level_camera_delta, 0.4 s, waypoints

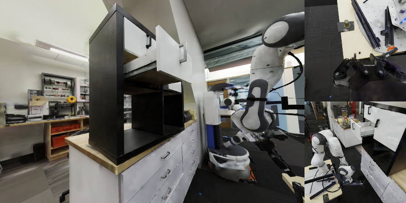R 667 357 498, 38 84 -40, -72 -1 -70, 58. Camera 265, 0 -5 100, 100 5 0

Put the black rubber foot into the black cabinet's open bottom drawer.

R519526486504505503496
